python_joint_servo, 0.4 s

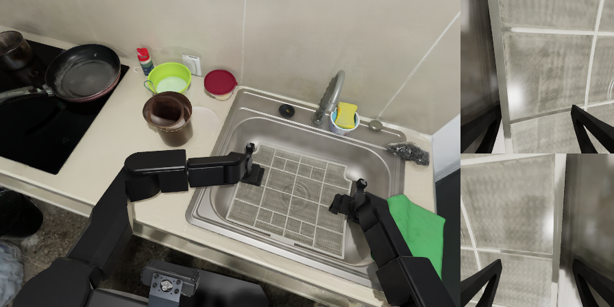R joints -55 63 72 -80 -95 -19 65, 553 -424 -95, 8 18 -98, -12 -97 -19, 80. L joints 67 -2 -87 71 104 60 -49, 600 -80 -93, 10 -23 -97, -8 -97 22, 79. Torso joints 60. Base. Camera 202 -103 860, 45 11 -88, 23 -97 0
right.servo_j([-0.955, 1.093, 1.264, -1.389, -1.656, -0.329, 1.135])
right.gripper.move(0.080)
left.servo_j([1.176, -0.036, -1.510, 1.245, 1.809, 1.039, -0.862])
left.gripper.move(0.079)
torso.move(0.060)
base.move(0.000, 0.000, 0.000)

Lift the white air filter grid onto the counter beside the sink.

right.servo_j([-0.955, 1.078, 1.264, -1.402, -1.652, -0.350, 1.134])
left.servo_j([1.177, -0.010, -1.515, 1.215, 1.807, 1.036, -0.859])
left.gripper.move(0.080)
